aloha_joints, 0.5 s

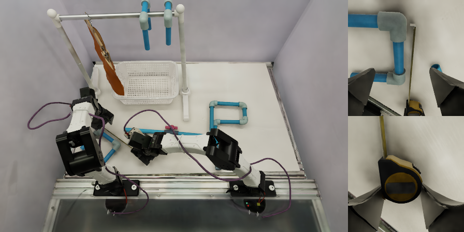R joints 74 130 100 -36 9 18, 152 171 25, 26 34 -90, 81 -59 1, 54. L joints 18 88 60 -51 -9 -39, 261 396 83, 13 20 -97, 84 -54 0, 86. Camera -164 49 967, 49 0 -87, 0 -100 0
[0.309, 1.531, 1.052, -0.898, -0.153, -0.674, 0.99, 1.293, 2.264, 1.740, -0.623, 0.163, 0.317, 0.63]

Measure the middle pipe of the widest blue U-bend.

[0.309, 1.531, 1.052, -0.898, -0.153, -0.674, 1.00, 1.294, 2.252, 1.724, -0.614, 0.161, 0.313, 0.35]
